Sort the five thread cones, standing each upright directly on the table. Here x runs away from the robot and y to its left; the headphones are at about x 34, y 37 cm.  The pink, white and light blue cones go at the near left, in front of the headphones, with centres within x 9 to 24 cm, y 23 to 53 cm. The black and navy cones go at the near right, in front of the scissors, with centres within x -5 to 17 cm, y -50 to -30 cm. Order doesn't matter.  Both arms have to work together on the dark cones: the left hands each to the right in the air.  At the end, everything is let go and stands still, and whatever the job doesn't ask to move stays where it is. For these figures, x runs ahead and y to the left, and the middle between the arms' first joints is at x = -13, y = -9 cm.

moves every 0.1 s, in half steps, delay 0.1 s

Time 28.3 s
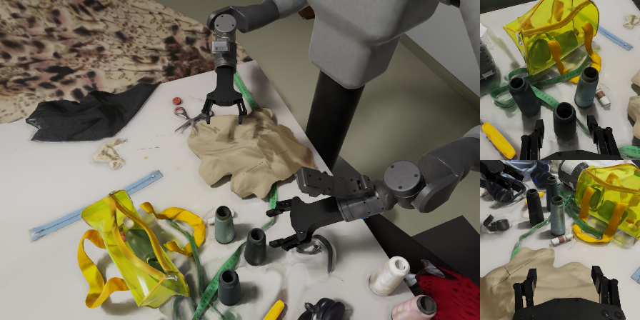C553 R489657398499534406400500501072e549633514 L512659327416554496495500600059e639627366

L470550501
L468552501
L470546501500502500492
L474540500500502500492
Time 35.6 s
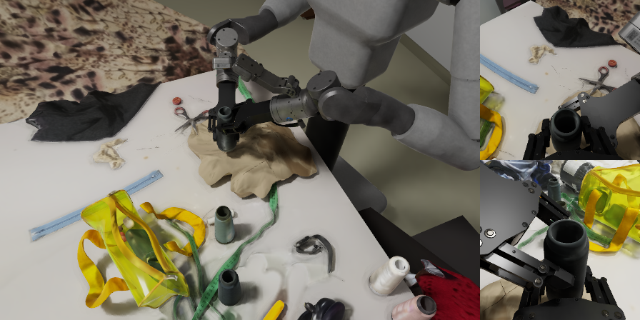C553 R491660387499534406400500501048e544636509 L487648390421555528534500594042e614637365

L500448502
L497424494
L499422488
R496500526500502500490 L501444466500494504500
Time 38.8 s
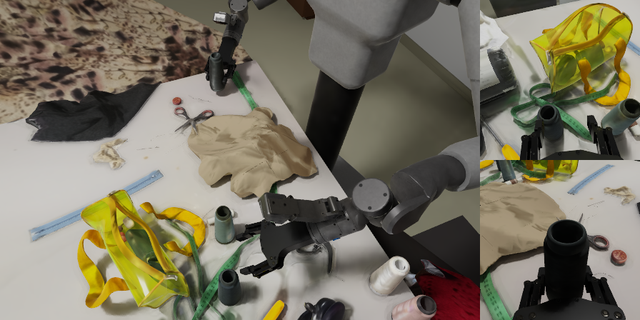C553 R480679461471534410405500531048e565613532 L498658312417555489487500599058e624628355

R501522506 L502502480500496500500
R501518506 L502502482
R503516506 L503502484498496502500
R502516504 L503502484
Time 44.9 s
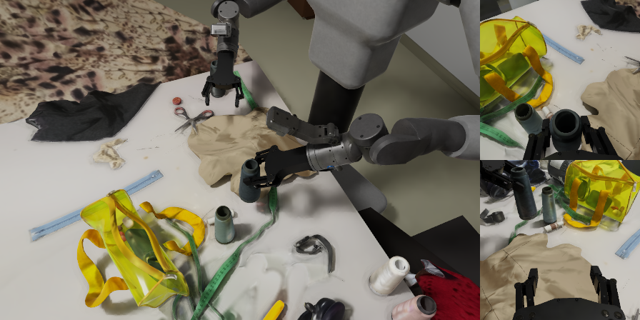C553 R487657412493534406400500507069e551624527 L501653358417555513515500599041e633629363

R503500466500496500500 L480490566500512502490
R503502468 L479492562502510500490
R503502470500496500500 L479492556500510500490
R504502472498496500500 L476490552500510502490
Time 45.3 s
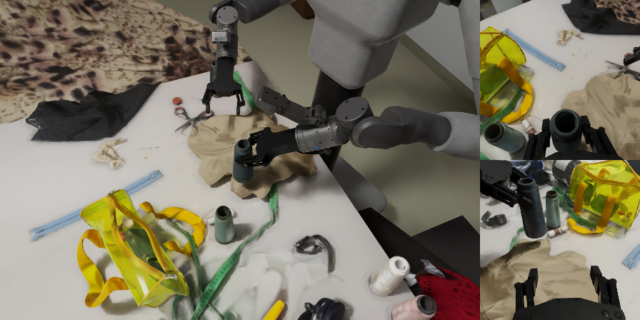C553 R488657406496535406400500504069e548627524 L497651371419555519522500597041e628631363

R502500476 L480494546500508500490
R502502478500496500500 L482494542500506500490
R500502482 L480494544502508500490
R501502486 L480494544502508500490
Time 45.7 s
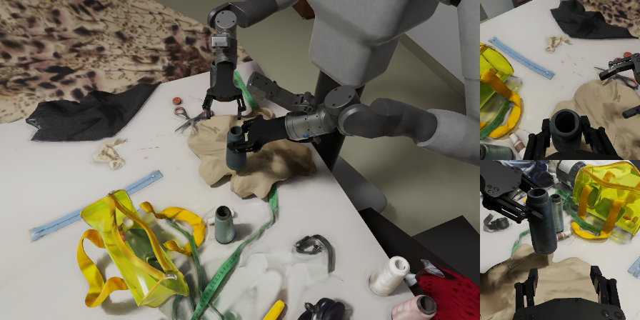C553 R489657401498534406400500502069e546629522 L493650379420555523527500596041e623633363

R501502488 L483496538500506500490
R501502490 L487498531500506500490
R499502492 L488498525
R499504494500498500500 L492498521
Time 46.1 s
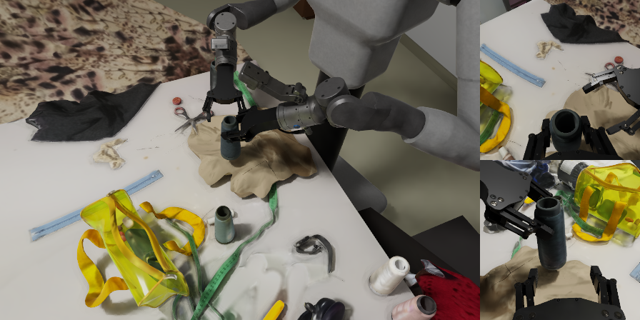C553 R489657399499534406400500501069e545630520 L490649385420555526531500595041e618635363

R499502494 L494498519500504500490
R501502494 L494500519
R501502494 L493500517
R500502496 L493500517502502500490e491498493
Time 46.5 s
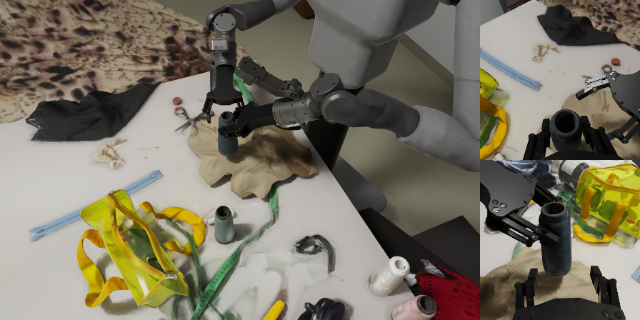C553 R489657398500534406400500501069e544631520 L488649388421555527533501595041e615635363

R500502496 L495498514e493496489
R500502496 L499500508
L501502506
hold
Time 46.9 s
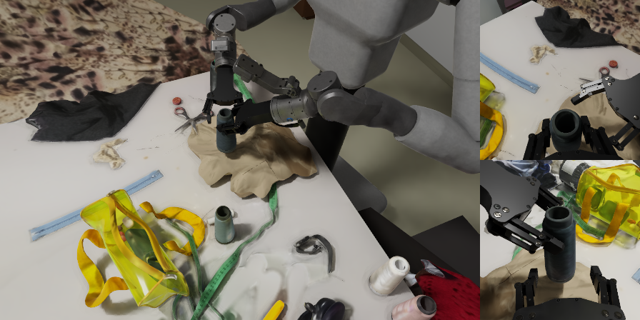C553 R489657398500534406400500500069e544631519 L487648390421554528533500594041e614635362

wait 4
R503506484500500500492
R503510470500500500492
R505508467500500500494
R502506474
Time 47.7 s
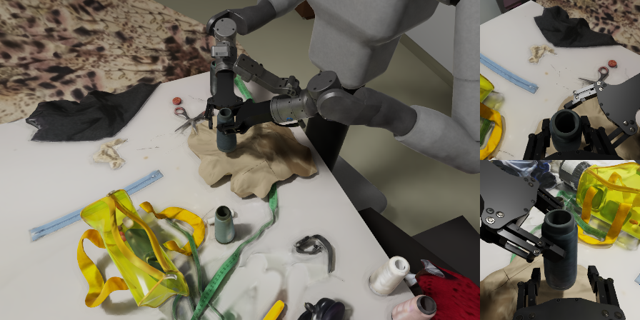C553 R490659394499534406400500501062e543632517 L487649391421555528533500594041e614635362

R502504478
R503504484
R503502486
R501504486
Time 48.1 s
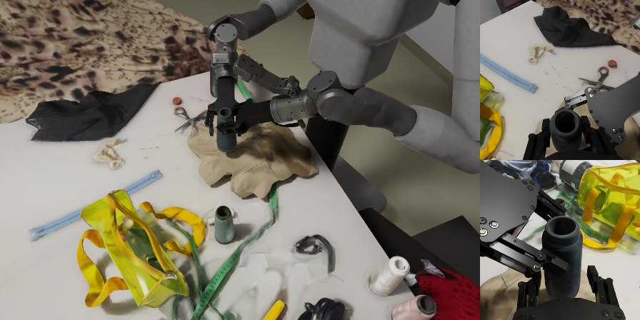C553 R490660390499534406400500501061e542634514 L487649391421555528533500594041e614635362

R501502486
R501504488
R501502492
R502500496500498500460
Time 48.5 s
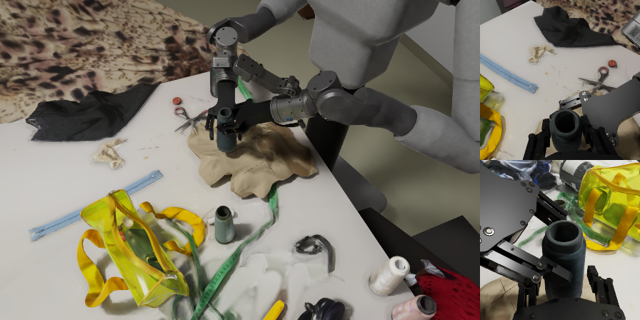C553 R490660388499534406400500501061e541635512 L487649391421555528533500594041e614635362

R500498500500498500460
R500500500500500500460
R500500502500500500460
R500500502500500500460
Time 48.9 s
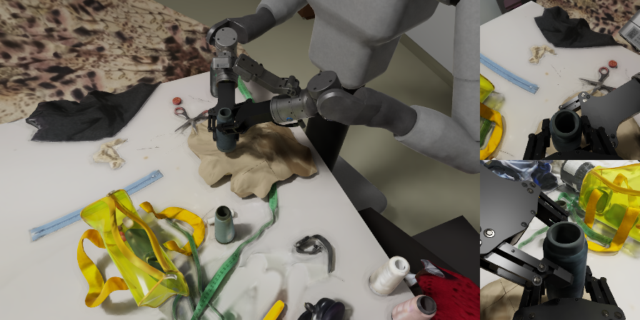C553 R490660387500534406400500500047e541635512 L487648390421554528533500594041e614635362

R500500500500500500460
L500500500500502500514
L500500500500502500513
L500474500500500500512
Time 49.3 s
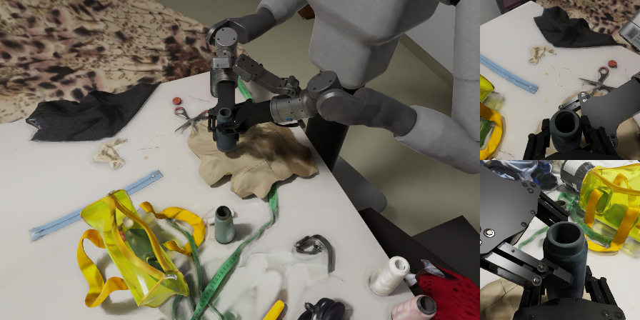C553 R490660387500534406400500500047e541635512 L487648390421555528534500594046e614635362

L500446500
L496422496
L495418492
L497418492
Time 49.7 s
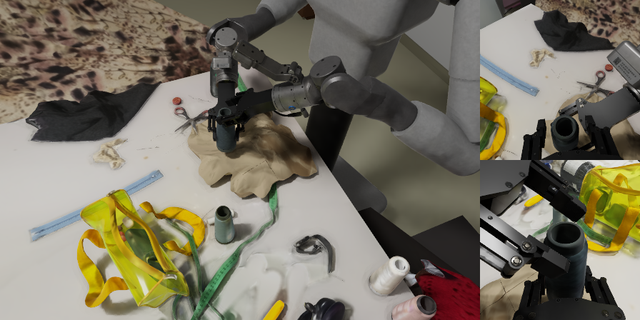C553 R490660387500534406400500500047e541635512 L488641391422556528534499594053e610636361

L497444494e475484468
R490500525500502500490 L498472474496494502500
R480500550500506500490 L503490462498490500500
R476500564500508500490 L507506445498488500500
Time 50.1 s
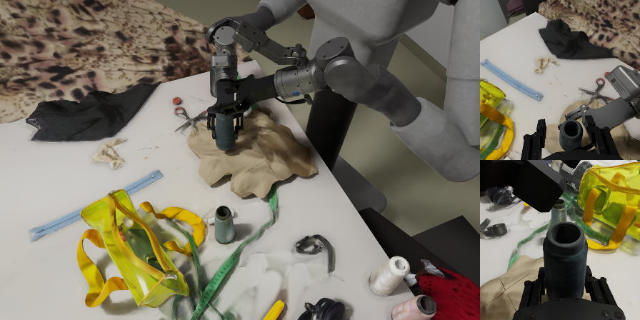C553 R489660390499534406400500502047e542634514 L488630388421555527532499595053e606633356

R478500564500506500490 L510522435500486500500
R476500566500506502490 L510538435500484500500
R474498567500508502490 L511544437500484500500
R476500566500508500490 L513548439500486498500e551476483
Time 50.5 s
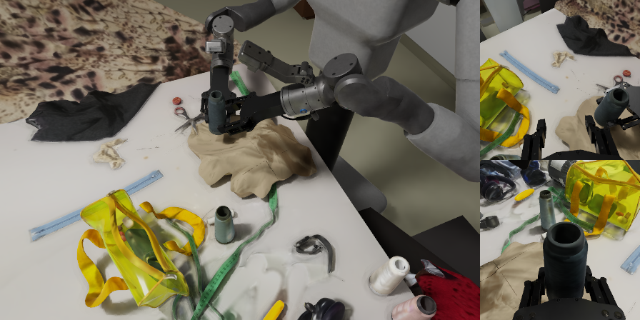C553 R484660403494534406400500507047e545630521 L489634376418554519522500597053e614631355

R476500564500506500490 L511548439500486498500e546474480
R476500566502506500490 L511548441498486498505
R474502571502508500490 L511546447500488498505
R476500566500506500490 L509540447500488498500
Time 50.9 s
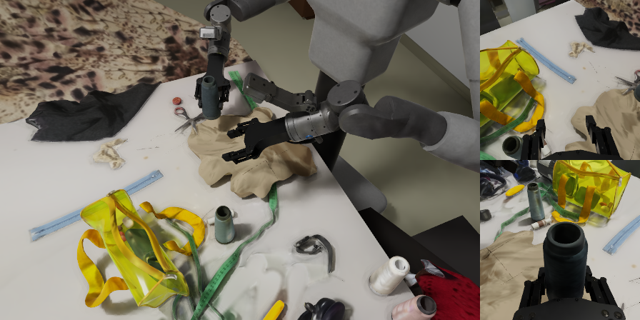C553 R479660417489534407401500512047e549625527 L491643365417554511513500599056e622628353

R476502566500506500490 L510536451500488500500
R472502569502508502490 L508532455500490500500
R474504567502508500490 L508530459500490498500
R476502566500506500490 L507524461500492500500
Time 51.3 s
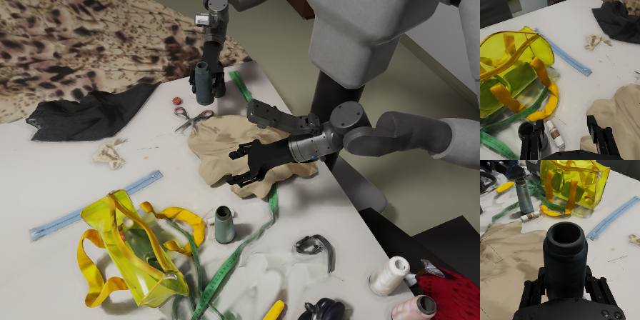C553 R474660430485534407401500517047e552621530 L492650356416554505506500600058e626627354

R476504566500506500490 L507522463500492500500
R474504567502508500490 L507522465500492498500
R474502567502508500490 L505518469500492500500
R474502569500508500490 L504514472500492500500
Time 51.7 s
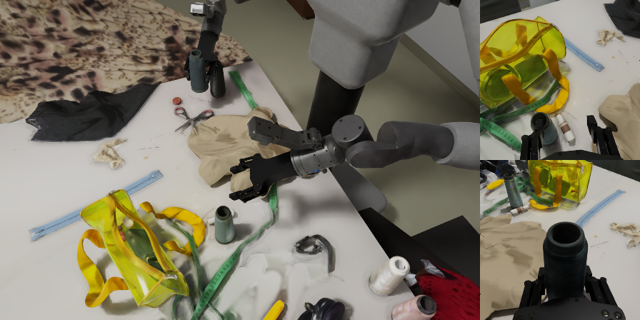C553 R469660443480534408402500521047e553618533 L493654349416555500501500600058e627626355

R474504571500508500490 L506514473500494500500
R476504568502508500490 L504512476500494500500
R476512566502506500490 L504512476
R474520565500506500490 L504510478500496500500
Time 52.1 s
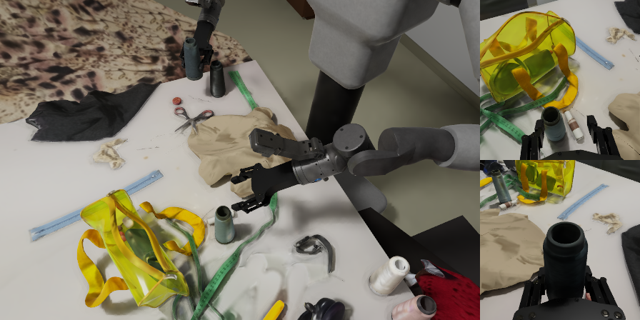C553 R464660455476534409403501526047e554616535 L494656345416555497497500600058e628626355

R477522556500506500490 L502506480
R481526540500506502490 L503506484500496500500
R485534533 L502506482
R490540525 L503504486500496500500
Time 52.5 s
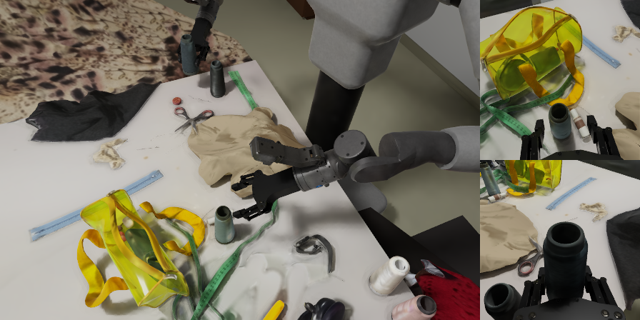C553 R460666466472534410405500530047e553616535 L495658341416555495494500600058e629626355

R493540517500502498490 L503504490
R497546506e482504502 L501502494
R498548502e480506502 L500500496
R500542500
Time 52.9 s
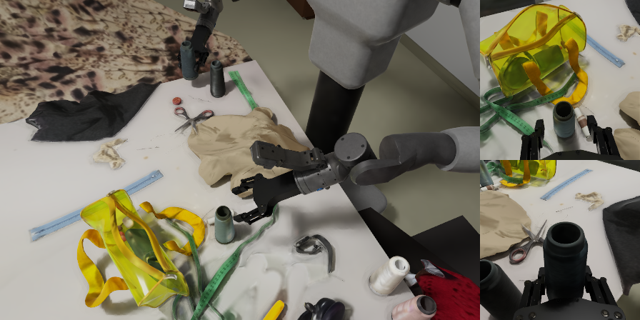C553 R458674470471534411405500531047e550618535 L495659340417555494493500600058e629626355

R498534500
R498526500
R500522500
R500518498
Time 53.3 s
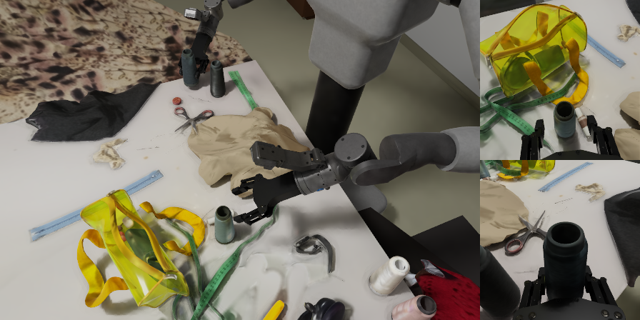C553 R458681470471534411405501531047e547619534 L495659340417555494493500600058e629626355

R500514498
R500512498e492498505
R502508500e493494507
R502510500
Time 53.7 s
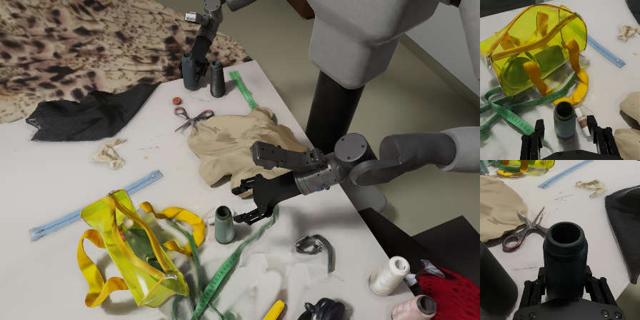C553 R458683470471534411405501531047e545620533 L495659340417555494493500600058e629626355

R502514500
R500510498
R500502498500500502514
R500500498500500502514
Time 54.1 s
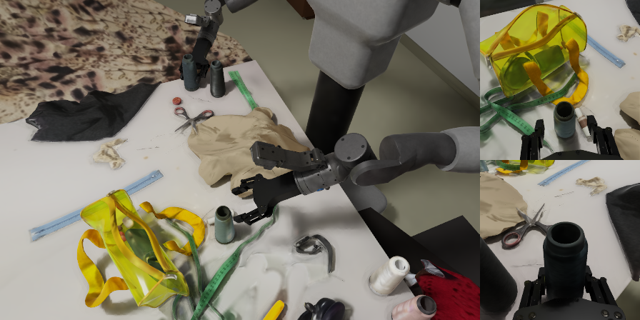C553 R458685470471534411405501531047e545620533 L495659340417555494493500600058e629626355

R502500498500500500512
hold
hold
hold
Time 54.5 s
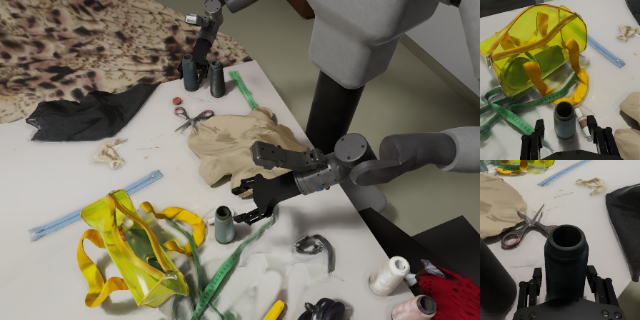C553 R458685470471534411405500531059e545620533 L495659340417555494493500600058e629626355

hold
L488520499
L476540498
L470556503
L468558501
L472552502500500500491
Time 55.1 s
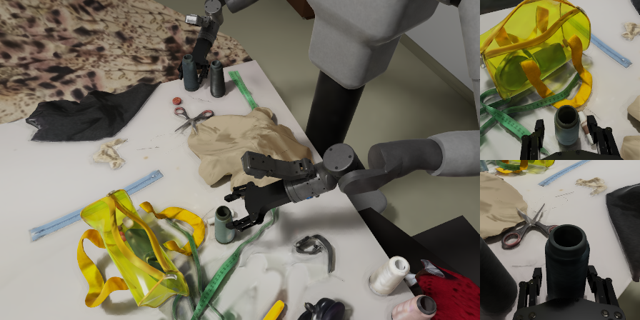C553 R458685470471534411405500531059e545620533 L490666339416554494493500600058e624629356

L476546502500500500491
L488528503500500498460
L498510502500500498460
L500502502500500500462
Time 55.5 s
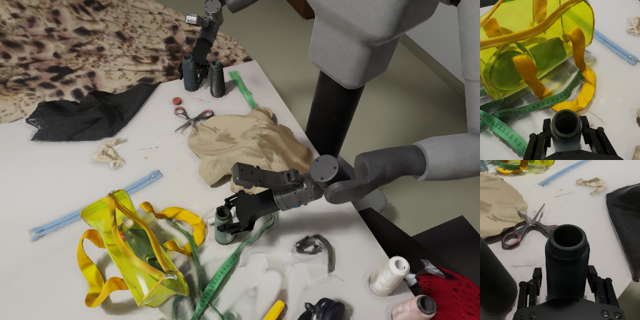C553 R458685470471534411405500531059e545620533 L486673339416554494492500600039e620631357

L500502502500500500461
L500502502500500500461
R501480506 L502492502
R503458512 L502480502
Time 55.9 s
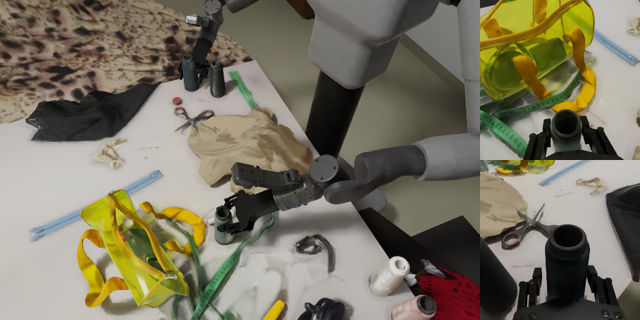C553 R458685470471534411405501531059e545620534 L486673339416554494492500600039e620631357

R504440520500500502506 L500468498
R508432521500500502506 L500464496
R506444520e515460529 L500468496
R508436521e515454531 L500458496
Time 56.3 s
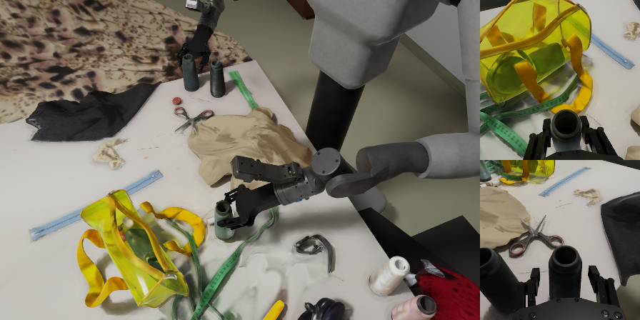C553 R459673473470533411405500532064e550614538 L486668340417555494493499600039e620630356

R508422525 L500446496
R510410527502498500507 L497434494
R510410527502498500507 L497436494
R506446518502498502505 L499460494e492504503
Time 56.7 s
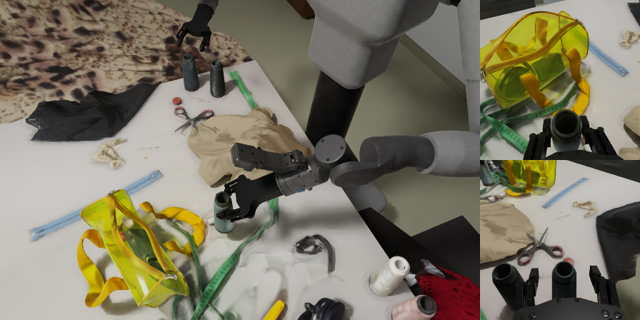C553 R461657478470534411405501532069e554605543 L486658340417555494493499600039e620630355

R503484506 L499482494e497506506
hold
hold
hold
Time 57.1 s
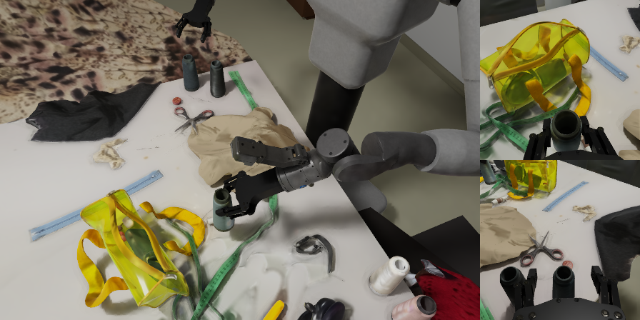C553 R461653480471534411405500531071e555602544 L486655339416554494492500600039e620630355

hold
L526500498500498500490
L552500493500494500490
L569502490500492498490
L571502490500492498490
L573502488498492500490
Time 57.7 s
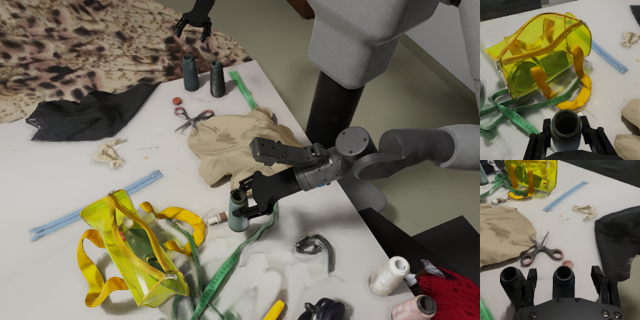C553 R461653480471534411405500531071e555602544 L496655338417555491489499599039e629628358

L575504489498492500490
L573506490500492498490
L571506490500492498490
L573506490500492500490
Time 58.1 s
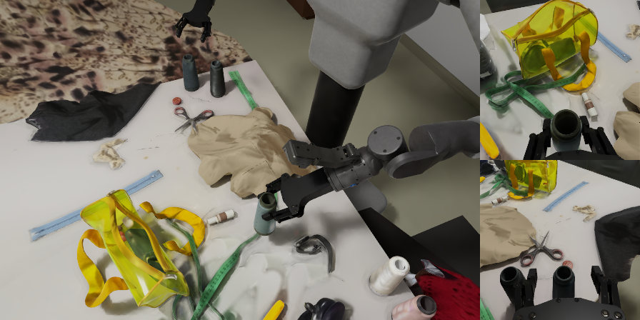C553 R461653480471534411405500531071e555602544 L510655336417554486483500599039e643622363

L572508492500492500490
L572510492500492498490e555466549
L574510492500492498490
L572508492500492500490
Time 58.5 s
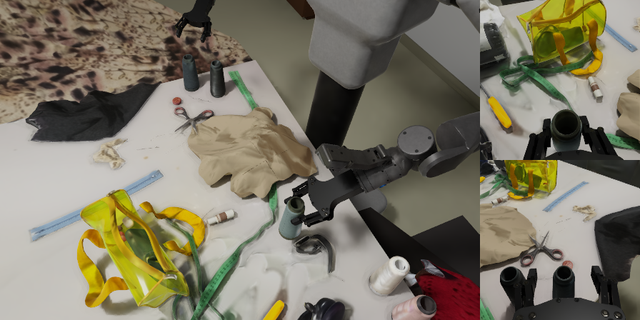C553 R461653480471534411405500531071e555602544 L524656334418554481478500598039e654615371

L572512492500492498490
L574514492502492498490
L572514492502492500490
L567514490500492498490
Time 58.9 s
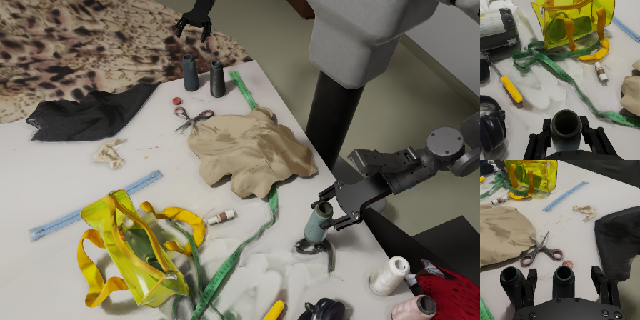C553 R461653480471534411405500531071e555602544 L539658332419554477473500596039e663607382

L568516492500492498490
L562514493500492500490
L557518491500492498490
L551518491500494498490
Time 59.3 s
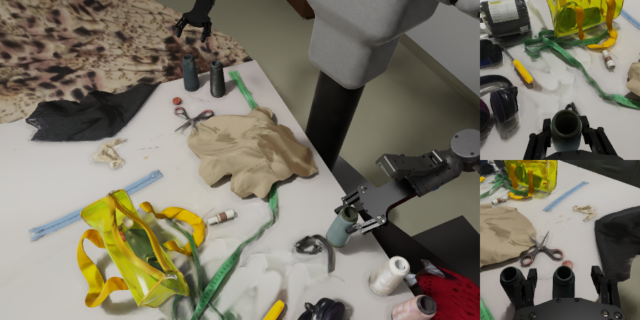C553 R461653480471534411405500531071e555602544 L551660331420554473468500595039e667600392

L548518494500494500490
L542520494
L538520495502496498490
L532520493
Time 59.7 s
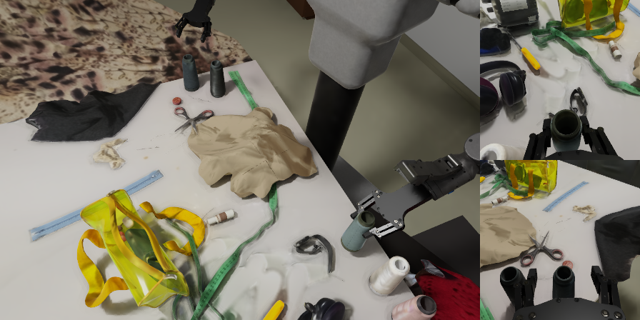C553 R461653480471534411405500531071e555602544 L559663330421554471465500594039e669596397

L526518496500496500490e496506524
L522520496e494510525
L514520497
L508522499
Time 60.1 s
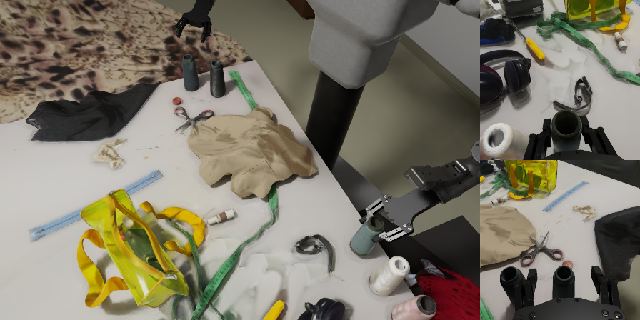C553 R461653480471534411405500531071e555602544 L565667329422555469463500593039e668596401

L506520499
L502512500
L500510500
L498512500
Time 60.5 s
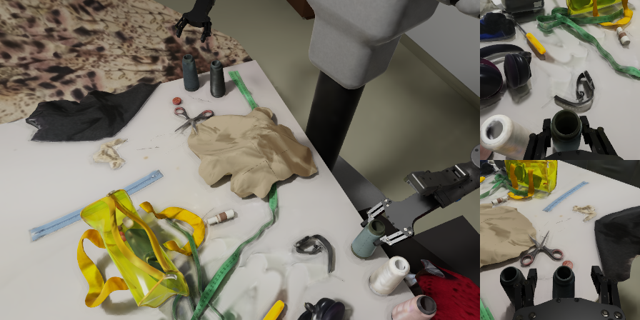C553 R461653480471534411405500531071e555602544 L566670329422555469463500593039e668597401

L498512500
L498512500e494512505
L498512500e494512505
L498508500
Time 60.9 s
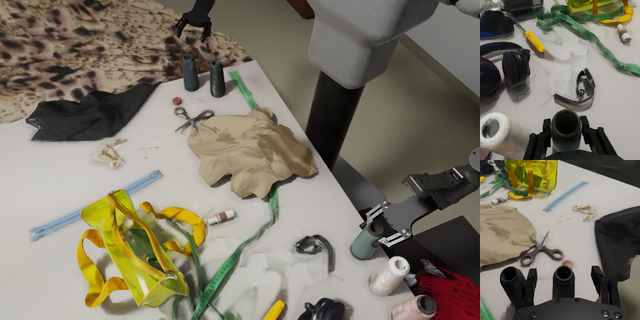C553 R461653480471534411405500531071e555602544 L566673329422555469463500593039e667599401

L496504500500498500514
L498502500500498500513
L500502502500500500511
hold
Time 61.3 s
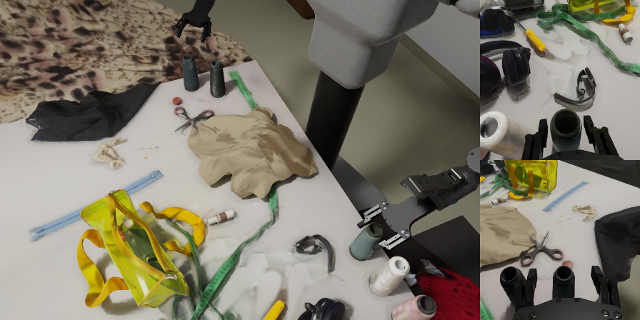C553 R461653480471534411405500531071e555602544 L566673329423555468462501593050e667599401

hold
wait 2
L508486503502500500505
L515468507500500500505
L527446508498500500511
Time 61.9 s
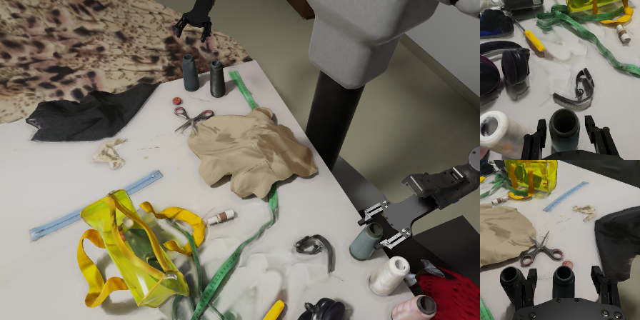C553 R461653480471534411405500531071e555602544 L566671329422555469463500593054e667598403

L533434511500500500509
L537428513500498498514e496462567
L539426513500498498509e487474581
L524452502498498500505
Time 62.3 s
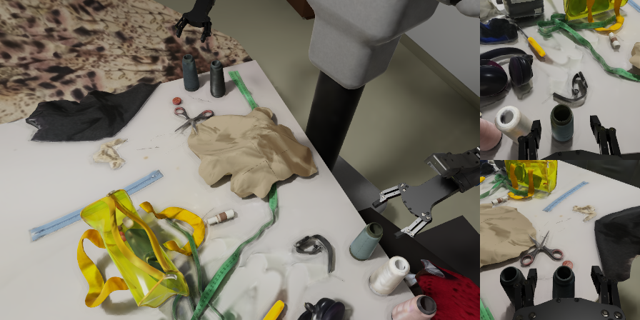C553 R461653480471534411405500531071e555602544 L573658332422555469463499593069e668590411

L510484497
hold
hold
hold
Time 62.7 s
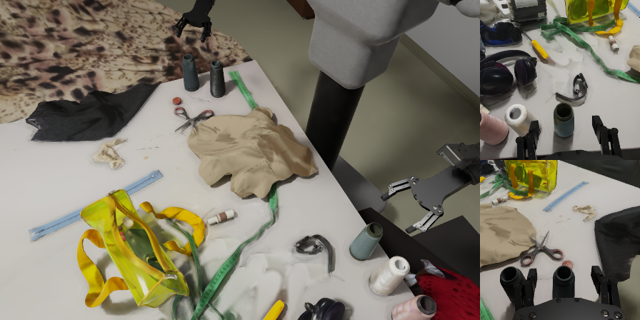C553 R461653480471534411405500531071e555602544 L575655332423555468462500593071e667589416

hold
hold
hold
hold
